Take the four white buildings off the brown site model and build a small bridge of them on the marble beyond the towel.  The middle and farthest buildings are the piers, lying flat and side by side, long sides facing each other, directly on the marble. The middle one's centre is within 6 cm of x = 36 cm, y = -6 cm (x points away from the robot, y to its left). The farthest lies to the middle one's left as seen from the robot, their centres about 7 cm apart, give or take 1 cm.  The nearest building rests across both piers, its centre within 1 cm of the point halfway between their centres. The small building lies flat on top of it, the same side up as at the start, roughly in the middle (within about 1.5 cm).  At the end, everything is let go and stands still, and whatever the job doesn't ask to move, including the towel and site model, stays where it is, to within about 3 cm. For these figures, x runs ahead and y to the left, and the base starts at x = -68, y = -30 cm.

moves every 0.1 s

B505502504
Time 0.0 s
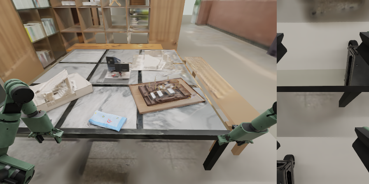C535 R620653345501597526600500496077e637635283 L396650348501600500600499497077e377627307 E500536

R496500500 L498501499 B509504507
R497500500 L498501499 B514506509
R498500499 B517508510
R497500499 B518509512
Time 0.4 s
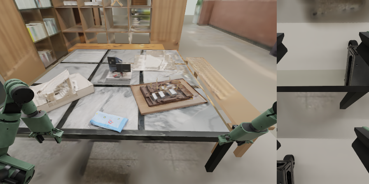C535 R616653351500597526600500499077e634634290 L391650349501600500600499499077e374627307 E500536

R498500500 B518509512
B518509512
B518509512
B517509512
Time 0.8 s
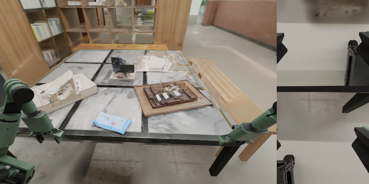C535 R613650349500597526600500498077e631631288 L388647348501600500600499498077e371623306 E500536

B517509512
B517508512
B518508513
B518508513
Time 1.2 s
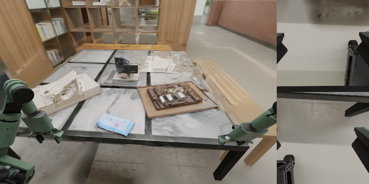C535 R613654351500597526600500498077e631635290 L388650350501600500600499498077e371627308 E500536

B518509513
B518509512
B518509512
B518509512
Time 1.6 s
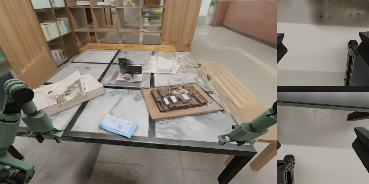C536 R617651351500597526600500498077e635632290 L393648351501600500600499498077e375625309 E500536

B518509512
B518509512
B518509512
B518508513
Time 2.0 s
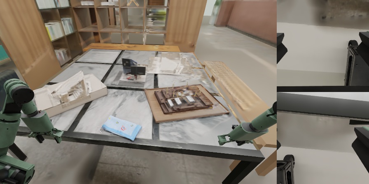C535 R610650349501597526600500496077e627632287 L385647353501600500600499496077e367624312 E500536

B518508513
B518508513
B518509512
B518509512
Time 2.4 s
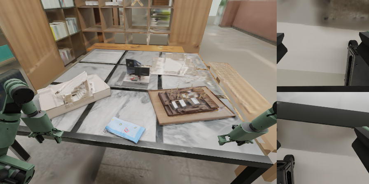C536 R617655345500597526600500498077e635636284 L392652344501600500600499498077e374629302 E500536

B518509512
B518509512
B518509512
B518509513
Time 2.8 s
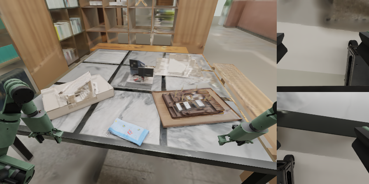C536 R616654350500597526600500499077e635636289 L392651348501600500600499499077e374628305 E500536

B518509513
B518508513
B518508513
B518508512
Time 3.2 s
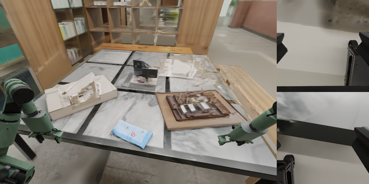C536 R614654348500597526600500498077e631635287 L389651348501600500600499498077e371628307 E500536

B518509512
B518509512
B518509512
B518509512
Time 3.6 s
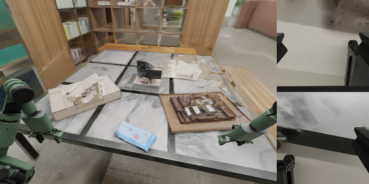C536 R621654348500597526600500499077e640635287 L397651346501600500600499499077e380627304 E500536

B518508512
B518508513
B518508513
B518509513
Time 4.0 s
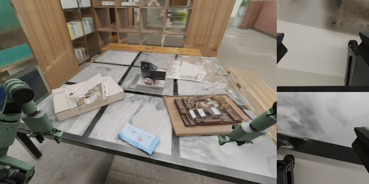C535 R618656353500597526600500498077e636638292 L393653352501600500600499498077e376630310 E500536

B518509512
B518509512
B518509512
B518509512
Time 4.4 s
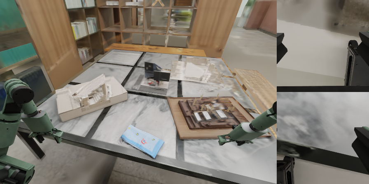C535 R614654350500597526600500499077e633636289 L390651348501600500600499499077e373628305 E500536

B518508512
B518508513
B518508513
B518509512
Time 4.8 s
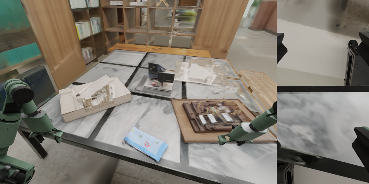C536 R615653353500597526600500498077e633634292 L390650353501600500600499498077e373626311 E500536

B518509512
B518509512
B518509512
B518508513
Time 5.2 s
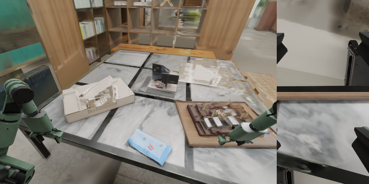C536 R615655347500597526600500498077e633637285 L390652348501600500600499498077e373629306 E500536

B518508513
B518508513
B518508512
B518509512
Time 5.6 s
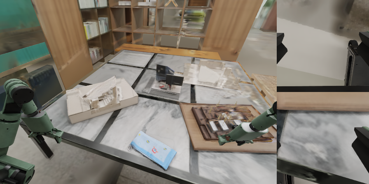C535 R614652351500597526600500499077e633633290 L389649349501600500600499499077e372625307 E500536

B518509512
B518509512
B519509513
B519508513
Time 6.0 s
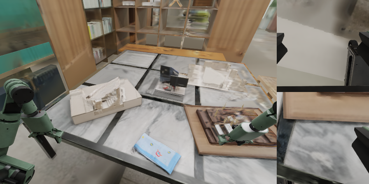C536 R612651346500597526600500499077e630632285 L387648345501600500600499499077e370624303 E500536

B519508512
B518508512
B518508512
B518509512
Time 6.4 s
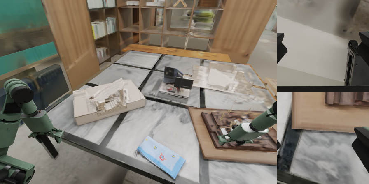C535 R614654350500597526600500498077e632636289 L389651350501600500600499498077e372628308 E500536

B518509513
B518509513
B518509512
B518508512
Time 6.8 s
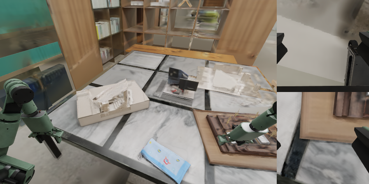C535 R617655350500597526600500498077e635636289 L392652349501600500600499498077e375628307 E500536

B518508512
B518508512
B518508513
B518508512
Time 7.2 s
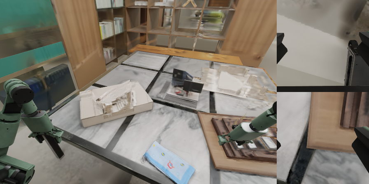C535 R615654351500597526600500498077e633636289 L390651350501600500600499498077e372628308 E500536

B518508513
B519509513
B519509512
B519509512
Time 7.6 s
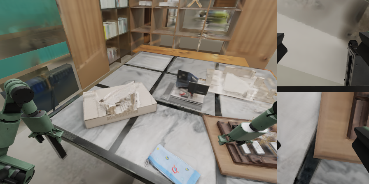C535 R612657351500597526600500498077e631639289 L388654350501600500600499498077e370631308 E500536

B518509512
B514506509
B509504506
B505502504
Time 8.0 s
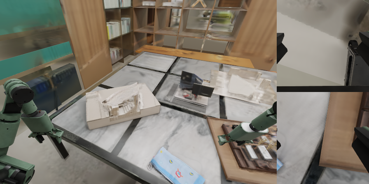C535 R615653350500597526600500498077e633635289 L390650350501600500600499498077e373627308 E500536

hold
hold
hold
hold
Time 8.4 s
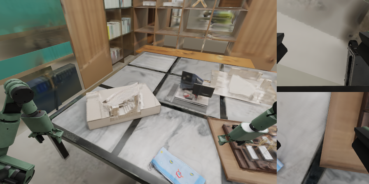C535 R615652350500597526600500498077e633633289 L390649350501600500600499498077e373626308 E495536

E282525
E282525
E328509
E398501
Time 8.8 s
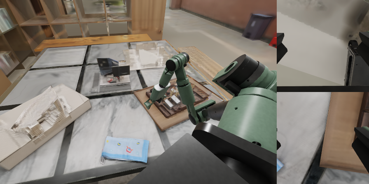C540 R518652397484597521581500559077e570633359 L340649260501600500581499559077e351625217 E462540

E469500
hold
hold
hold
R502501503e503498503
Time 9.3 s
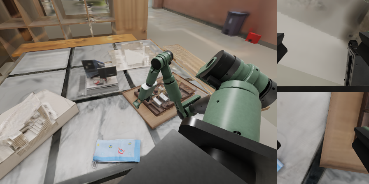C540 R501652398482596519573500568077e557632368 L338649243501600501574499568077e354625201 E456540

R508503514499499497500e510493513
R517505529497499494500e517485525
R527505541495500492500e526477534
R535502549495501492500e532470539
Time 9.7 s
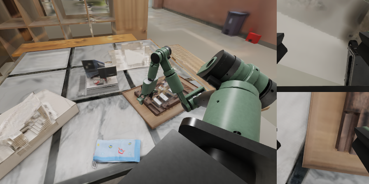C540 R509654412491599513573498568077e565625378 L338649243501600501574499568077e354625201 E456540

R542497554494502493500e537464539
R547492555494505494500e538458538
R549488553494507495500e537456534
R548483548494508497500e534456528
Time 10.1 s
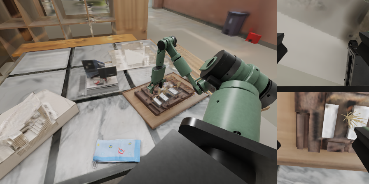C540 R529650434499600504578498563077e580609392 L338649243501600501574499568077e354625201 E456540

R542481540496508498500e529460521
R533483530498507499500e522469514
R519489517499504500500e513482507
R508496507e505493503
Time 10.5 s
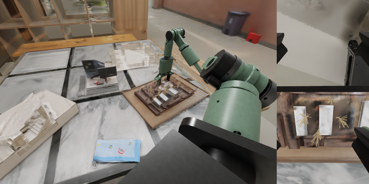C540 R541644445501600501583499556077e589597398 L338649243501600501574499568077e354625201 E456540

R502499502
hold
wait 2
R500520501e502508494
R504565503499501501500e508525479
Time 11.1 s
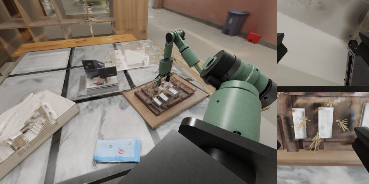C540 R541651446500600501583500556077e590599396 L338649243501600501574499568077e354625201 E456540

R514598499e514536467
R518582495500502499500e514529470
R512536495e508512486
R503506499
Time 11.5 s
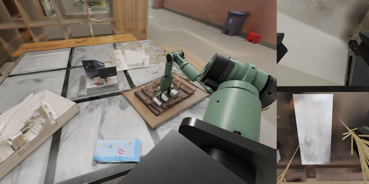C540 R546678445501600500583499555077e594609387 L338649243501600501574499568077e354625201 E456540

hold
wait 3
R500500500500500500460
R500500500500500500460
R500500500500500500460
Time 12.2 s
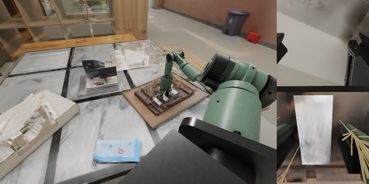C540 R546678445501600500583499555042e594609387 L338649243501600501574499568077e354625201 E456540

R500500500500500500460
R500500500500500500466
R500500500500500500467
R499483501500500500467e501493505
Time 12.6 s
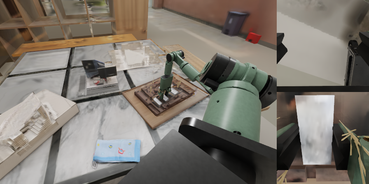C540 R546677445501600500583499555034e594608388 L338649243501600501574499568077e354625201 E456540

R498444502e501478517
R500418502e502467525
R502433500e502472519
R502471500e502487508
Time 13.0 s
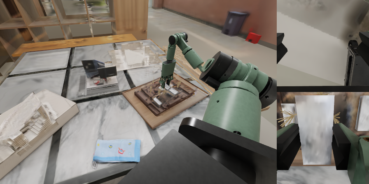C540 R546650446500600501583499555034e594598395 L338649243501600501574499568077e354625201 E456540

R500495501
hold
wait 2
R494504498499501500490e496503500
R477514492497504501490e484511500
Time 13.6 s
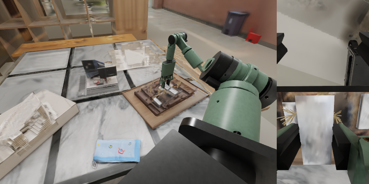C540 R546650445501600500584499555034e594598395 L338649243501600501574499568077e354625201 E456540

R455525484496507502490e468520500
R433531476495508502490e452525500
R414531469494508501490e436525500
R399527462495508501490e424521498
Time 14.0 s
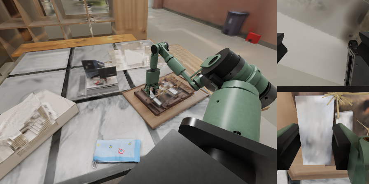C540 R513664433498600492591505541034e570608395 L338649243501600501574499568077e354625201 E456540

R391518457497507500490e417514495
R390507454500505499490e413505492
R394495455503504499490e415496490
R408488459505503499490e424489488
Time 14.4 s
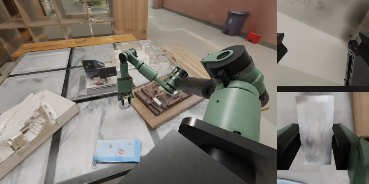C540 R469666415499600493595503532034e536610392 L338649243501600501574499568077e354625201 E456540

R424483466506502499490e435485488
R444485473506501499490e452487489
R467490484504500500490e472491493
R487495494e490497497
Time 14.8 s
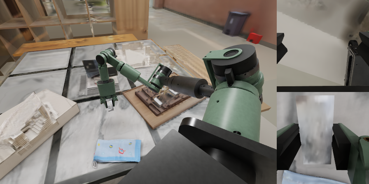C540 R448661405499600500595501531034e518605388 L338649243501600501574499568077e354625201 E456540

hold
hold
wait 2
R498514500e501505496
R498546500e506516489
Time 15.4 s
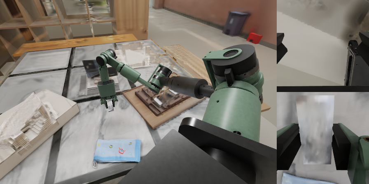C540 R448666406499600501595500530034e518607387 L338649243501600501574499568077e354625201 E456540

R500569500e510523484
R503557499e508519487
R502525499e503508494
R501505499
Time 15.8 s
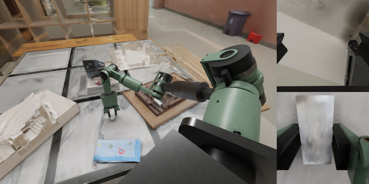C540 R449685406501600500596499529034e521613383 L338649243501600501574499568077e354625201 E456540

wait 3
R499501500
R500502500
R500502500
R499502500
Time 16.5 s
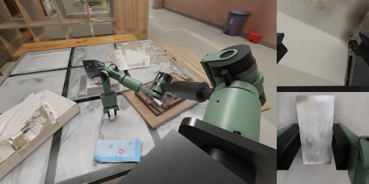C540 R449685406500600500595500530034e521613383 L338649243501600501574499568077e354625201 E456540

R499502500
R500503500
R500503500
hold
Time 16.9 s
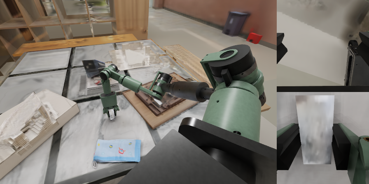C540 R448686406500600500595500530034e521613383 L338649243501600501574499568077e354625201 E456540

hold
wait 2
R500494500500500500540
R500488500500500500540
R500486501500500500538
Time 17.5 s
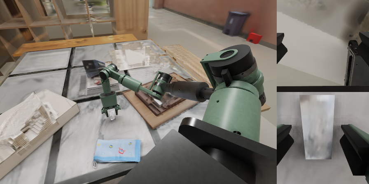C540 R449684405501600500595499530062e521613383 L338649243501600501574499568077e354625201 E456540

R499486500500500500520
R500486500500501500505
R500486501
R500486501
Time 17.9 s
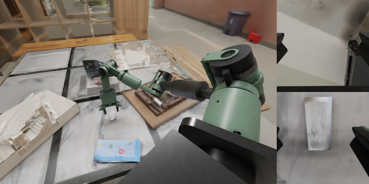C540 R449678406501600500596499530074e520611384 L338649243501600501574499568077e354625201 E456540

R500486500
R500492500
R500498500
Re498502496
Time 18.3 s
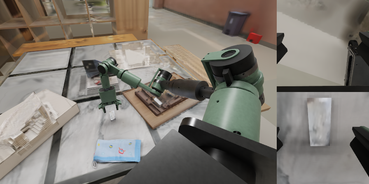C540 R448675406500600500596500529074e520610385 L338649243501600501574499568077e354625201 E456540

hold
hold
hold
hold
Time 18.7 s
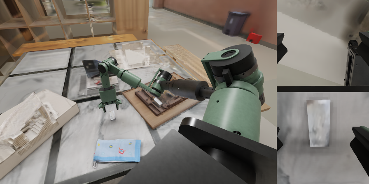C540 R449674406500600500596500529074e520610385 L338649243501600501574499568077e354625201 E456540

hold
R501500502e500500500
R505500507500499500500e503501501
R511499514500498500500e507502502
R517498521499498501500e511503503
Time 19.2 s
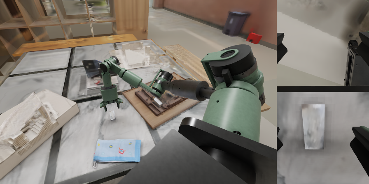C540 R451674410499600500595501532074e521611385 L338649243501600501574499568077e354625201 E456540

R524498528499498501500e515503505
R532498534500498501500e519503506
R538497538500497501500e521503507
R545497541499497500500e523501507
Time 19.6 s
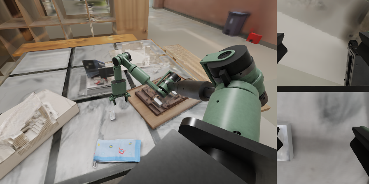C540 R465673424498600499593502537074e530612387 L338649243501600501574499568077e354625201 E456540

R552496543499497500500e525501508
R557494544500497500500e528501508
R564494543501497500500e530500508
R569493541500497500500e531499507
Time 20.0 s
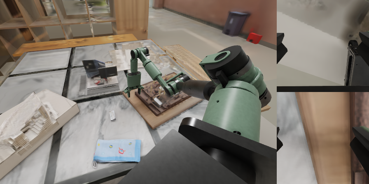C540 R491670443498600499590503543074e541612391 L338649243501600501574499568077e354625201 E456540

R574493538500497499500e531497507
R576491535501497499500e532496507
R576489531500497499500e531495507
R575488526500497499500e529493507
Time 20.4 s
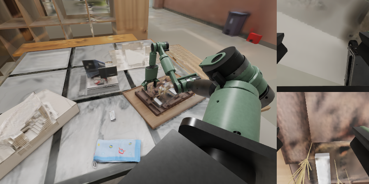C540 R523666457499600499587501549074e554610394 L338649243501600501574499568077e354625201 E456540

R572487522501497499500e529494505
R568487517501498500500e527493505
R562487512500498499500e525493504
R555487510500498499500e521491504
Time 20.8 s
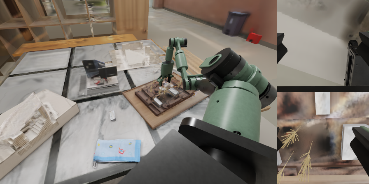C540 R551660464500600500585500553074e565607396 L338649243501600501574499568077e354625201 E456540

R547489507500498500500e518493503
R537491504500498500500e515495502
R527493502e511496501
R515496501e506498500
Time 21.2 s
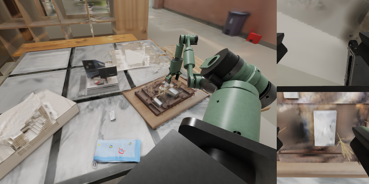C540 R565656466500600500583500555074e571605397 L338649243501600501574499568077e354625201 E456540

R506499500e502500500
R502500500
hold
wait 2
R503522499e501510492
